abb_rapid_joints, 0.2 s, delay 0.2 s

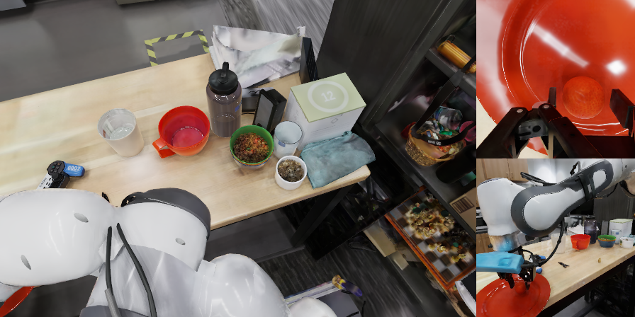R joints 21 28 42 -93 -27 111 116, 395 529 35, 8 -9 -99, 71 70 -1, 59. Camera 96 49 773, 43 -16 -89, -33 -94 1
MoveAbsJ [21.3,28.1,41.7,-92.9,-27.3,111.1,115.9], vmax, fine, tool0;
g_MoveTo 58.9;

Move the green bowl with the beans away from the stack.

MoveAbsJ [16.7,21.6,44.0,-95.4,-22.6,108.7,108.2], vmax, fine, tool0;
g_MoveTo 58.4;
